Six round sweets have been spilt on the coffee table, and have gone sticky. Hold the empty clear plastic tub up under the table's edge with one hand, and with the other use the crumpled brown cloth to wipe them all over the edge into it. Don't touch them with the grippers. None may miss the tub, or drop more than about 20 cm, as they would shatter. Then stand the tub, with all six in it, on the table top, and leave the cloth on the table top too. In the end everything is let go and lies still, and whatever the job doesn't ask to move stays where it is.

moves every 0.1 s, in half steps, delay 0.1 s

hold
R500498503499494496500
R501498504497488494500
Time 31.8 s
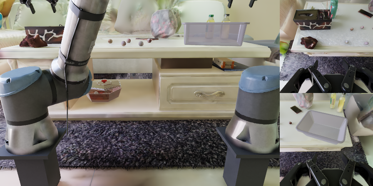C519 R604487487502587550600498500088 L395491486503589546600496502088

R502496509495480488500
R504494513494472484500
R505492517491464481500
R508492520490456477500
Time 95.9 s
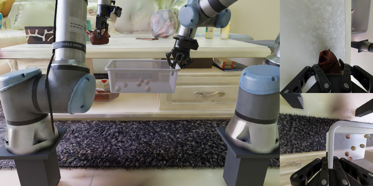C519 R537558479476597500403476497011 L443522539487596475487473405074

R500498459 L500504500499500499506
R500494459
R501492466
R501482475 L500498500
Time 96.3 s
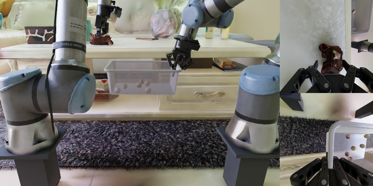C519 R537557474476597500403476497011 L443522539488596474486472405088

R501472483 L501492501
R500464489 L503488503
R500456492 L501484504
R500452494 L501482504
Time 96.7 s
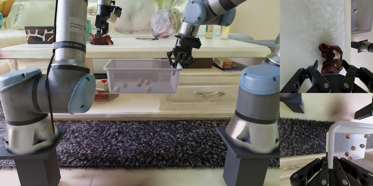C519 R537555472476597500403476497011 L443522539488596474486472405088

R499458496 L503484503
R500456497 L504482504
R499456499 L504482504
R500452500 L504480504
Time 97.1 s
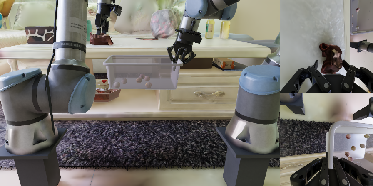C519 R537550471476597500403476497011 L443520539488596474486472405088

R500450500 L505478506
R500450500 L505476506
R500450500 L505474506
R500450500 L505474506
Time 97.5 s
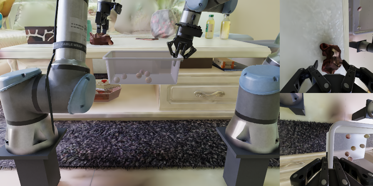C519 R537544471476597500403476497011 L444517540488596474486472405088

R500450500 L505476506
R500414500 L507458510
R500380500 L509438516
R500346503 L512420522
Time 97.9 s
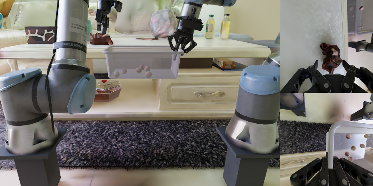C519 R537537471476597500403476497011 L444514541488596474486472405088

R501324507 L513410523
R501360507 L512428519
R502372517 L511430517
R502388528 L512430516
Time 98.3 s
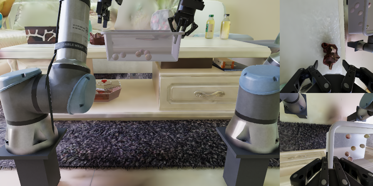C519 R536519472476597500403476497011 L445505543488596474486472405088

R501410534 L511436515
R501428540 L509444513
R500452530 L508460509
R500472521 L505474506
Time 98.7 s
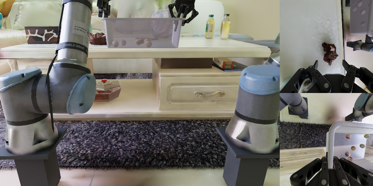C519 R537507476476597500403476497011 L446497545488596474486472405088

R501484513 L503486503
R500492506 L503492500
R500496503 L503496500
hold
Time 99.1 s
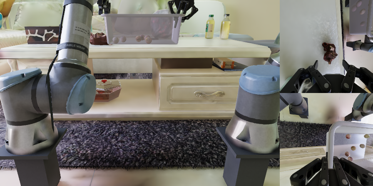C519 R537505478476597500403476497011 L447495546488596474486472405088

hold
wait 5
R501498516
R500492557
R502486620
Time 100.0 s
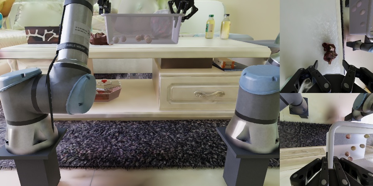C519 R537504478476597500403476497011 L447495546488596474486472405088

R513488692
R533498755
R533502717
R557520740
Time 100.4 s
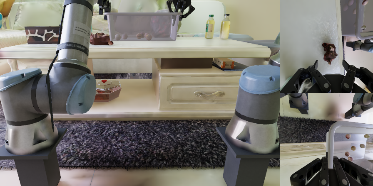C519 R538503497476597500403476497011 L447495546488596474486472405088

R580536744
R571534693
R581542683
R570538642
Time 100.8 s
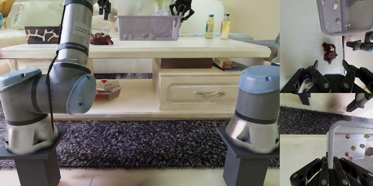C519 R545506525476597500403476497011 L447495546488596474486472405088

R552530601
R534520564
R518512535
R509506516
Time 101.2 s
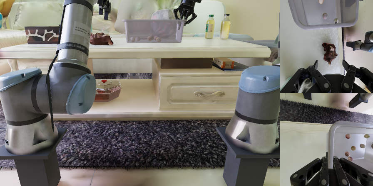C519 R552509538476597500403476497011 L447495546488596474486472405088

R504502507
hold
hold
hold
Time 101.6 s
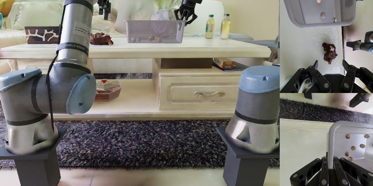C519 R553510540476597500403476497011 L447495546488596474486472405088

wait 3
R499502499
R499504499
R499504499
R499506499
R500506500
R500506500
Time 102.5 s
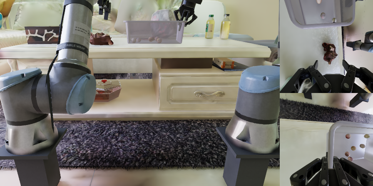C519 R552511540476597499403476497011 L447495546488596474486472405088

R500508500
R500508500
R500508500
R500508500
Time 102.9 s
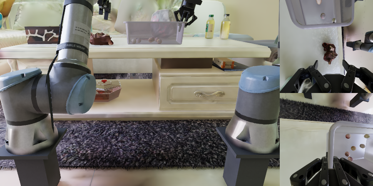C519 R552512540476597499403476497011 L447495546488596474486472405088

R500506500
R500506500
R500506500
R500506500
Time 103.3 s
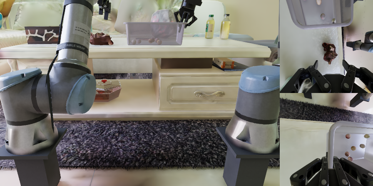C519 R552513540476597499403476497011 L447495546488596474486472405088

R500508500
R500508500
R500500500
hold
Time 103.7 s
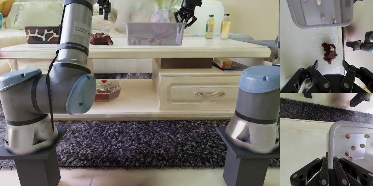C519 R552513540476597500403476497011 L447495546488596474486472405088

R500498500
hold
R500498500500500500537
R500498503500500500537
R500500503500500500537
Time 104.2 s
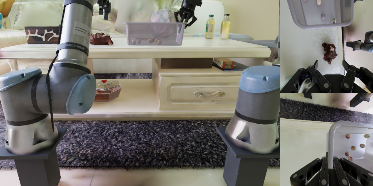C519 R553513540476597500403476497011 L447495546488596474486472405088

R500500503500500500537
R500502500500500500525
R500502500500500500509
hold
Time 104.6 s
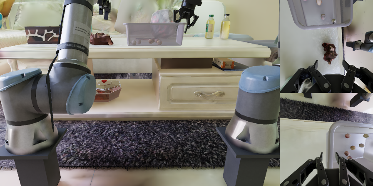C519 R552513540476597500403476497048 L447495546488596474486472405088

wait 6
R504486499
R508470500
R517434501
R525400501
R531374501
